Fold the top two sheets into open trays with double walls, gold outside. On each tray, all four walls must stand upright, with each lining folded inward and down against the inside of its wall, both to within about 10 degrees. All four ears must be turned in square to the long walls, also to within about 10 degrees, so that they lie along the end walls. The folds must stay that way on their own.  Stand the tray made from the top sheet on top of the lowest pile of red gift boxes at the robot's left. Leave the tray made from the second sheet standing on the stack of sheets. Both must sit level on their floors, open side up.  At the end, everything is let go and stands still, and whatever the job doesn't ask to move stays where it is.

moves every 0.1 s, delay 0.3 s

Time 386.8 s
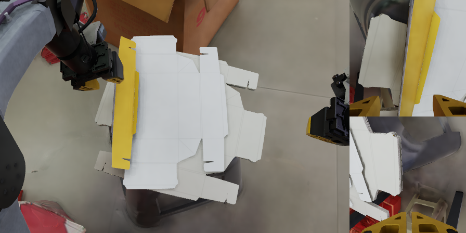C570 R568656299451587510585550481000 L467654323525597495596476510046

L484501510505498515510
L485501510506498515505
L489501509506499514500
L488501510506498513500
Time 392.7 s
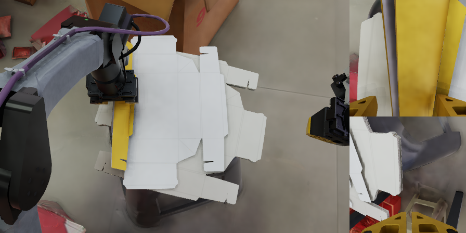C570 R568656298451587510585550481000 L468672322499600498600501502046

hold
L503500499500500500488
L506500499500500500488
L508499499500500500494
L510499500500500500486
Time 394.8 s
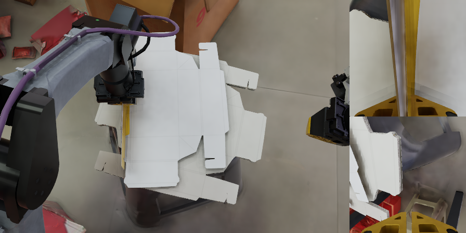C570 R568656298451587510585550481000 L472672321499600497600501502003

L502493500
L504487500501501500497
L512486498501503500497
L518488495501503500497
L529490492501505500497
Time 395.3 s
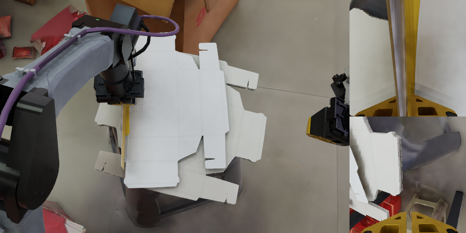C570 R568656298451587510585550481000 L472671321499600497600501501003

L537492491501506500497
L531493493501505499497
L531496493501504500497
L532499492499504500497
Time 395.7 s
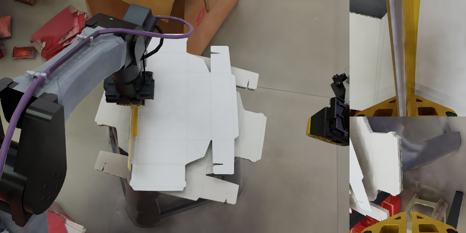C570 R568656298451587510585550481000 L481669319499600497600501495003

L527501493
L532501492500504500497
L534500490499504500497
L528500492500504500497
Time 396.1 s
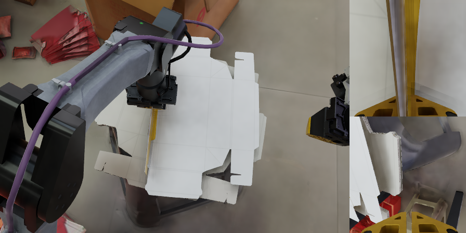C570 R568656298451587510585550481000 L492668317499600498599501488003

L528500493500504500497
L524500492499503500497
L523500495499502500497
L520500495499502500497
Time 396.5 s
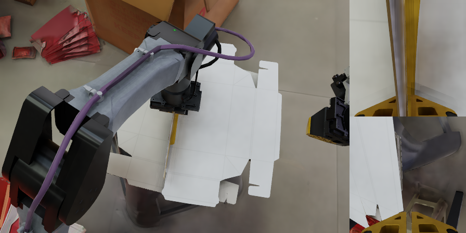C570 R568656298451587510585550481000 L503668313499600498598501482003

L516502494
L511504495499501501497
L509506496
L507506497499501500497
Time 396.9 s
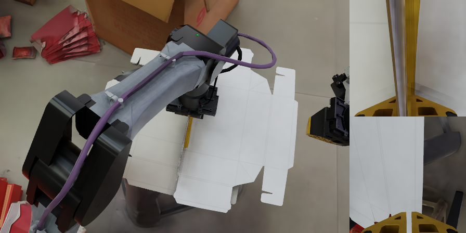C570 R568656298451587510585550481000 L510668312499600498598501478003

L504507499
L502507500
L501509501
L501508501
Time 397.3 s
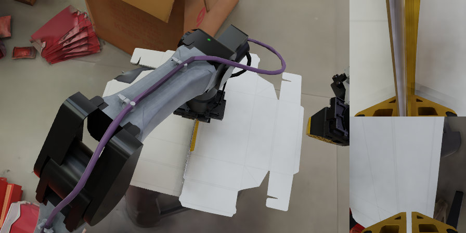C570 R568656298451587510585550481000 L513670311498600497597501477003

L502507501
L502507502
L502507502
L502506502
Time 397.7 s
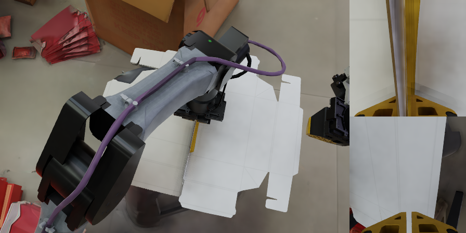C570 R568656298451587510585550481000 L513671310498600497597502477003

L502505502
L502504502
L501504501
L500504500
L499503500
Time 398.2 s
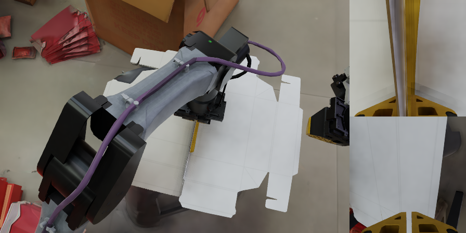C570 R568656298451587510585550481000 L513671311498600497597501477003

L500501500
hold
hold
hold
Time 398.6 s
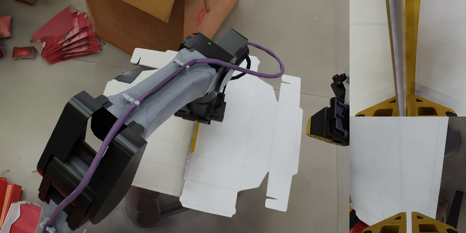C570 R568656298451587510585550481000 L513672311498600498597501477003

L499500500500500501535
L499499500500500500535
L499499500500500500523
hold
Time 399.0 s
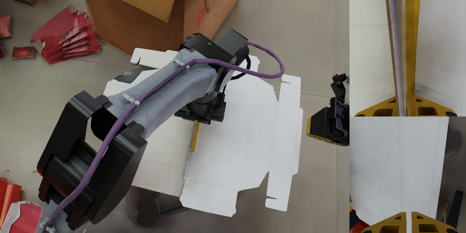C570 R568656298451587510585550481000 L513672311498600498597501477013

hold
hold
L499496500
L499491500
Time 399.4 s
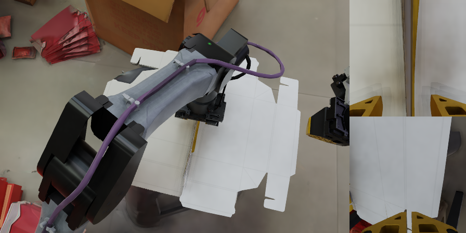C570 R568656298451587510585550481000 L513672311498600498597501477037

L500479500
L500468500
L500454500
L499446499
L497447496
L495450494
L494459493
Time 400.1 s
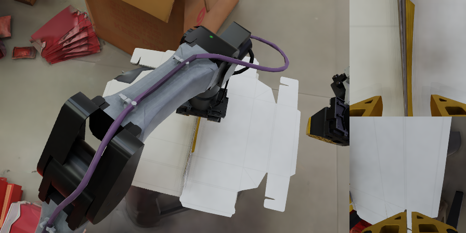C570 R568656298451587510585550481000 L514666312499600499597501477037

L494467493
L506478491498499495493
L519484490498498489493
L531487489498498483488
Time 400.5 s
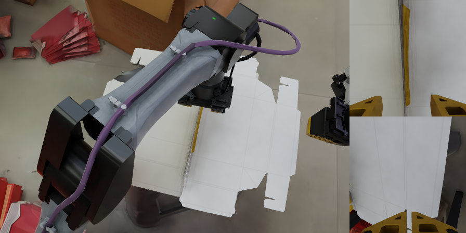C570 R568656298451587510585550481000 L514657312499600498597501477037

L540489490499498479492
L546489491499499476488
L549484494500499474492
L549480497501499473489
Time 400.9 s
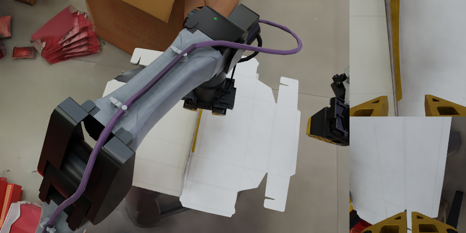C570 R568656298451587510585550481000 L519660309506600493598493479023

L544479498502500475493
L539477499502500478500
L531474501503500482500
L528472501504501484492
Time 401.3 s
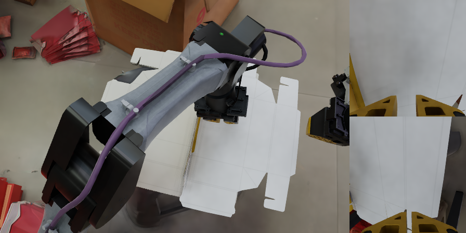C570 R568656298451587510585550481000 L529663306523597488595475482007

L525474500503501485492
L523475499503501486500
L522475499503501487500
L521475500503501487500
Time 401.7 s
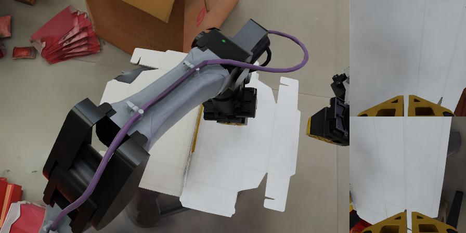C570 R568656298451587510585550481000 L534664306533594487592465483000

L521475500503501487500
L521476500503502488500
L518476500503502489500
L515476500503502490500
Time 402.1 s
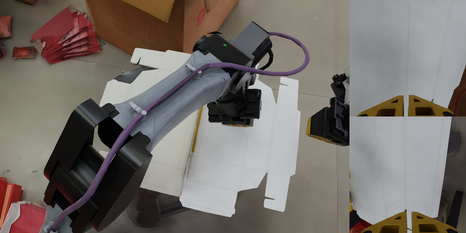C570 R568656298451587510585550481000 L538664305538591486590460484000

L513477500503501492500
L511477501503501493500
L510478500503501493500
L510478500503501493500
